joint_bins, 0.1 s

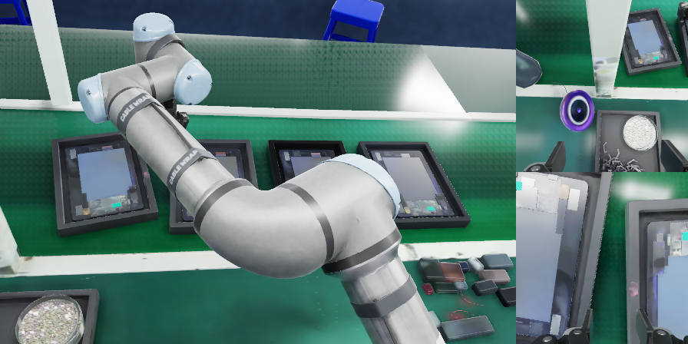R joints -59 -148 -35 -86 90 -159, 801 44 111, 1 0 -100, -17 99 0, 44. L joints -44 -53 -110 -87 71 41, 368 343 430, 46 1 -89, 3 -100 0, 88. Camera 1 1 864, 68 -17 -71, -12 -98 12

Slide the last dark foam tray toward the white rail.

129 125 134 125 128 129 129 128 128 128 128 128 128 255
